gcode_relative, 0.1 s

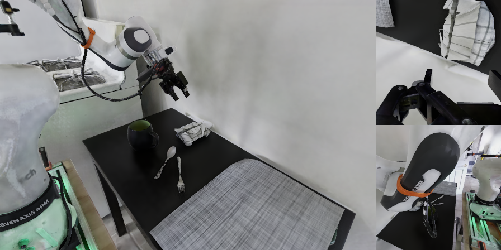R 567 156 181, 31 -47 -83, -6 86 -51, 71. Camera 91 -423 514, 56 63 -53, 76 -65 2

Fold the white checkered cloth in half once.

G91 G1 X0.0 Y0.0 Z0.0 A0.0 B0.0 C0.0 S71.9
